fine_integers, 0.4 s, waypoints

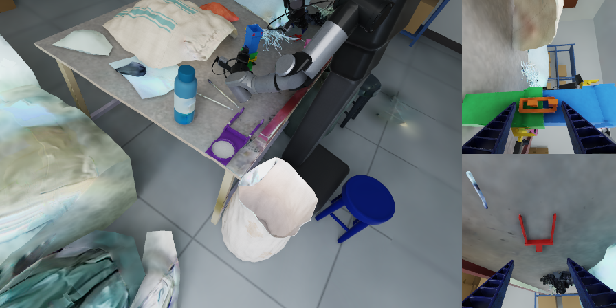R 417 -378 63, -7 -50 -87, 99 -12 -1, 79. L 392 206 132, 63 -78 -5, -2 -7 100, 68. Camera -246 1158 868, 29 -51 -81, -72 -67 17
41730,-37816,6303,20484,18280,-5578,7927,39241,20564,13221,15670,5028,5661,6811

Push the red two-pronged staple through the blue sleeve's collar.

41737,-37828,6304,20478,18277,-5586,8024,36448,24064,13435,15667,5018,5660,6872
